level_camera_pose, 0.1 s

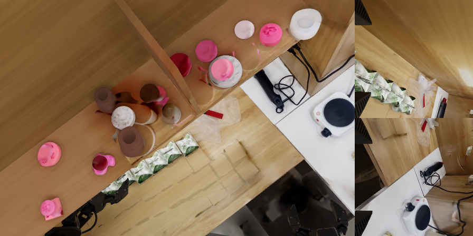R 183 1167 25, -9 58 81, 99 0 11, 108. L -482 1180 136, 36 57 73, 90 0 -44, 108. Camera 1309, -20 94 26, 98 21 0
R546792256491558581599500511108 L380795284536557573590500456108

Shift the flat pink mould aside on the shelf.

R544790258491559581599501511108
